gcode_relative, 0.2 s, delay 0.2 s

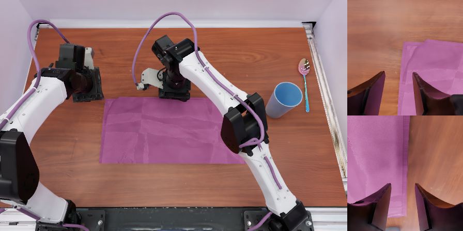R 414 -28 48, 3 10 -99, 100 0 3, 36. L 388 263 84, 43 -3 -90, 9 -99 7, 39. Camera 1 2 851, 38 0 -92, 0 -100 0

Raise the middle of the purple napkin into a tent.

T1 G91 G1 X0.0 Y0.0 Z0.0 A0.0 B0.0 C0.0 S36.2
T2 G91 G1 X-13.7 Y17.9 Z47.7 A-7.3 B-1.1 C6.5 S56.9
